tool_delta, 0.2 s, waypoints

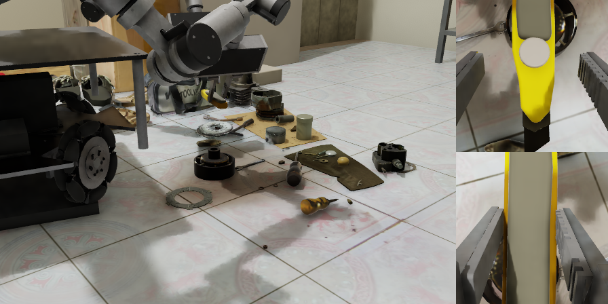R -28 294 1128, -20 82 53, 94 0 35, 26. L -53 267 1198, 17 87 -47, -94 0 -35, 49. Camera 484, 0 36 93, 100 0 0

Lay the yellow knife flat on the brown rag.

R484496496499500501474 L498499487500500499501
